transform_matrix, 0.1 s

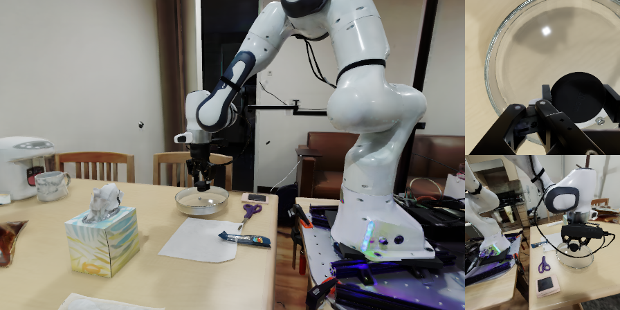R 490 -210 90, -2 0 -100, -86 50 2, 56. Camera 233 599 408, 17 -96 -23, -99 -17 1
matrix: -0.502 -0.865 -0.018 0.490 -0.865 0.502 0.003 -0.210 0.007 0.018 -1.000 0.090; gripper: 0.056

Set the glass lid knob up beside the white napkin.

matrix: -0.494 -0.870 -0.001 0.471 -0.870 0.494 0.002 -0.201 -0.001 0.002 -1.000 0.100; gripper: 0.015
